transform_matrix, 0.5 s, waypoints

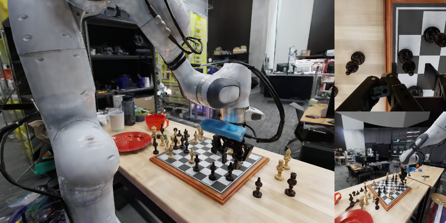R 439 -118 83, 1 1 -100, 1 100 1, 41. Camera -100 -405 431, 64 73 -26, 75 -66 -3
matrix: -1.000 0.005 0.014 0.439 0.005 1.000 0.006 -0.118 -0.014 0.006 -1.000 0.083; gripper: 0.041

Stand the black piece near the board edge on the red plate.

matrix: -1.000 -0.003 0.000 0.441 -0.003 1.000 0.006 -0.118 0.000 0.006 -1.000 0.057
